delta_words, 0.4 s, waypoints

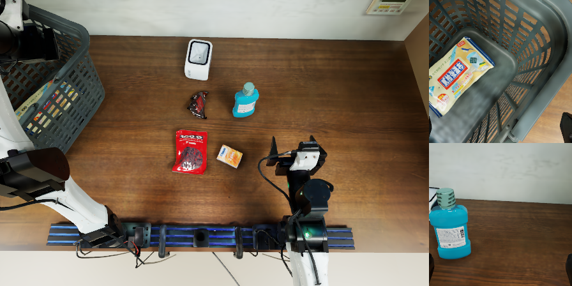R 221 660 269, 0 9 100, 100 -4 0, 96. L -410 503 419, -14 87 48, 98 4 21, 95. Camera 843, 1 93 37, 100 -1 0

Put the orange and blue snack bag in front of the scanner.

R tipaway 0 L left 98 down 52 away 19 tipnear 1 cw 18 tipleft 8 open 1
